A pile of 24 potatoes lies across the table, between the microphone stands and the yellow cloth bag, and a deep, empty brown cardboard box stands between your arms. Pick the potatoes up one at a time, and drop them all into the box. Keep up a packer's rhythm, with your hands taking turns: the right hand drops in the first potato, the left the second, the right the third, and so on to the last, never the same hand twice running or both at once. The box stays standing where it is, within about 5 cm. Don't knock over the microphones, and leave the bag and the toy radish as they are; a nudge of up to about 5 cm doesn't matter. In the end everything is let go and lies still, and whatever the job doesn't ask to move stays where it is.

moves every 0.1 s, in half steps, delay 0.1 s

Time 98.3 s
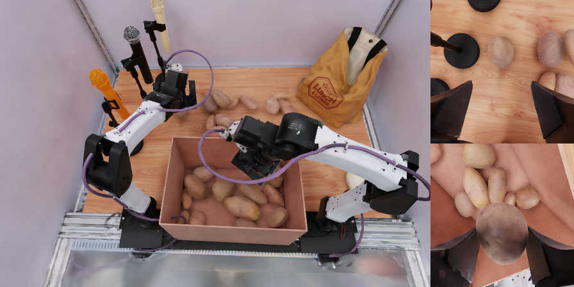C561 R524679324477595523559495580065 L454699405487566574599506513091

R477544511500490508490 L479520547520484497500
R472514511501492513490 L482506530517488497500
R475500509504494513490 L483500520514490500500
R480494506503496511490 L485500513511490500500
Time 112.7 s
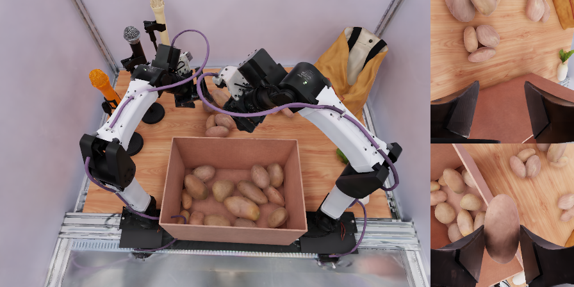C561 R511656350453582531550496587051 L481680392551576541585448490069

R556598330481498473490 L486548619496472470500
R554620357486500475490 L484546616496474473500
R539618401491504480490 L488536603498480476500
R518608436496506490490 L491520595503484477500
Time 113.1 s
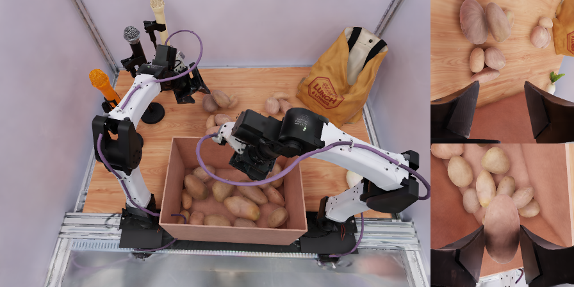C561 R521676317470594515540499592051 L477694409550575543580441511069

R498572473500508500490 L500500571508490480500
R493548493503508506490 L506490554511494483500
R489516503506506508490 L507482535511498486500
R492498506507504510490 L506478525510500487500
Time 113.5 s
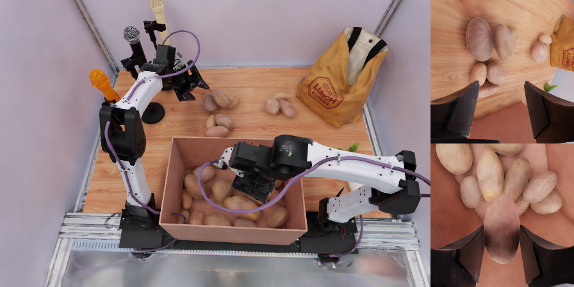C561 R521688314474596513542499591051 L477697416551573545577438515069

R497490503506502508490 L504478521510500490500
R501490504504502507490 L502478518508502491500
R504490501506502506490 L502480518508502491500
R506490503504502504490 L501482516508502491500
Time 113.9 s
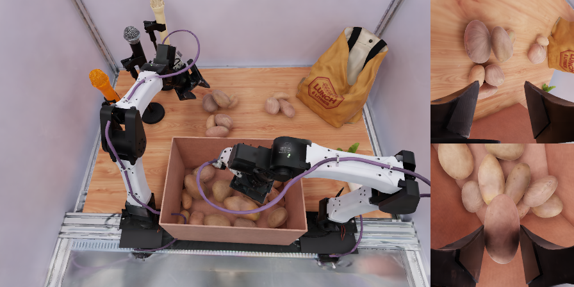C561 R520687314472595514542499591051 L477696417552572546576436515069

R506492503 L501486513507502493500
R504496501 L499492510504500496500
L499496504
hold
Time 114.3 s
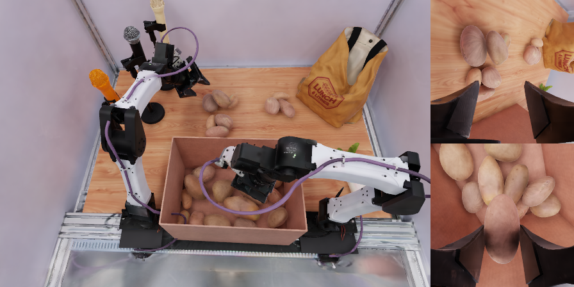C561 R521686314471594516543498590051 L477695419554569548574434513069

hold
hold
hold
R501502499500498500530 L504502501510510507522
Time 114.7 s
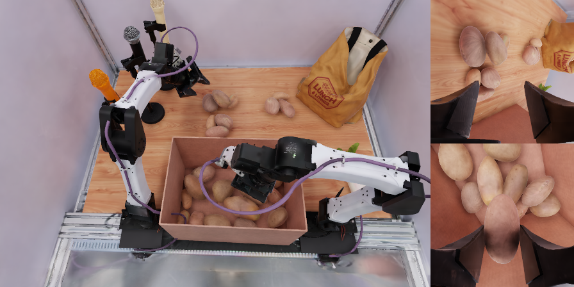C561 R521686314471594516543498590051 L478694419554569548574434512069

R501502499500500500530 L510504501520520514522
R500502500500500500529 L518506504538540530516
L528508506554556542500
L535512507567568552500
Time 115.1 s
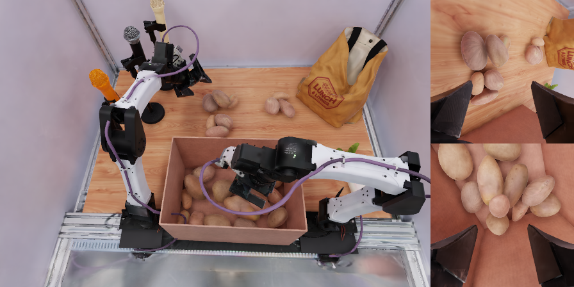C561 R521686314471594516543498590080 L478694420555567550579439496091

L540514508572574558500
L537520511577574559500
L530526513577574562500
L533554518571568559500
